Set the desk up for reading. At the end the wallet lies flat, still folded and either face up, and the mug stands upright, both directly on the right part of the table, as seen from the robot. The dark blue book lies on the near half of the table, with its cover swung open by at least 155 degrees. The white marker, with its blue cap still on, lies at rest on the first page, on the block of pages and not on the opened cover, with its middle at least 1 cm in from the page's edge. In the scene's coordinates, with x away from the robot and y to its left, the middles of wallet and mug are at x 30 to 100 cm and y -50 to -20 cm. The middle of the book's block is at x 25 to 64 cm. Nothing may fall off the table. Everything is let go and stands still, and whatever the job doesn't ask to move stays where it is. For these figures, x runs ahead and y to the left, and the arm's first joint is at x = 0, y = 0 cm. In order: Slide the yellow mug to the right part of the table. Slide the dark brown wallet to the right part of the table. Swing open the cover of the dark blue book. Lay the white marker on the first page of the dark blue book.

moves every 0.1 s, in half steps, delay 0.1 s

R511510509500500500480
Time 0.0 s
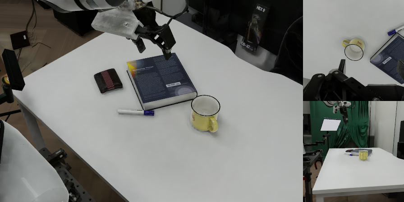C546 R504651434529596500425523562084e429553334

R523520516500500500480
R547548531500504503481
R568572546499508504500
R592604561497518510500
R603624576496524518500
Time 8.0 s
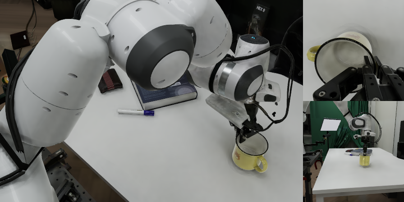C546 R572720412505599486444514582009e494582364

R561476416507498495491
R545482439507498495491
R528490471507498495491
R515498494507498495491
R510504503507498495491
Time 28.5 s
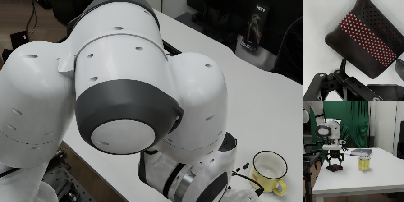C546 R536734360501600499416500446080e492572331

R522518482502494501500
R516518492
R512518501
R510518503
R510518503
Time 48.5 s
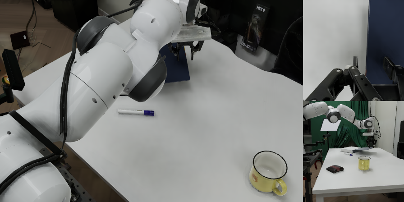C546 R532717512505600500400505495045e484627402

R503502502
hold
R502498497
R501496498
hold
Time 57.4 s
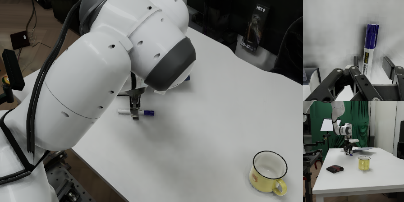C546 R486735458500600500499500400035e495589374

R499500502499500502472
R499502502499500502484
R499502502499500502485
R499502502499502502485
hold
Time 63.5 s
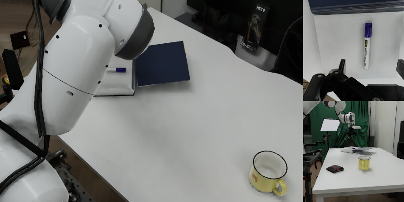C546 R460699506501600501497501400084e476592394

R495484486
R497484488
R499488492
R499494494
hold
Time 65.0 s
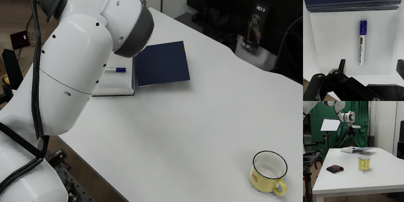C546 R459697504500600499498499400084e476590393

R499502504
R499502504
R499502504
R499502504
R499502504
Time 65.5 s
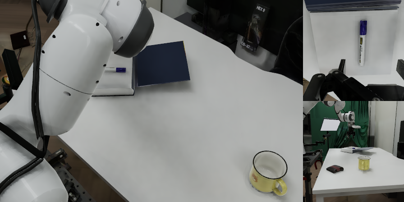C546 R459697504500600499498499400084e476590393

R499502504
R499502504
R499502504
R499502504
done
